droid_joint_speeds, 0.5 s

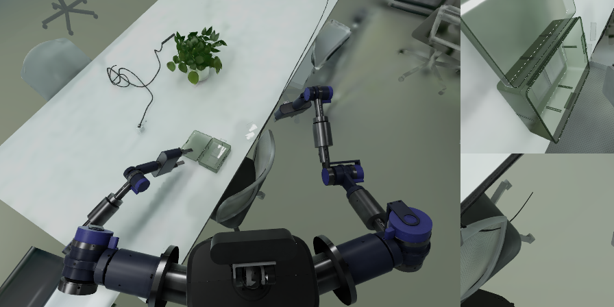R joints 149 -81 -79 -52 6 94 -12, 733 -263 112, 30 16 -94, 29 -96 -7, 90. L joints 75 61 -64 -104 -40 47 -73, 547 247 91, 51 -63 -59, 24 -56 80, 89. Camera -91 33 1286, 47 0 -88, -5 -100 -2

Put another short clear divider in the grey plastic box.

[0.05, -0.32, -0.21, 0.45, -0.06, -0.75, 0.01, 0.01, 0.00, 0.00, 0.00, 0.00, 0.00, 0.00, 0.00, 0.00]
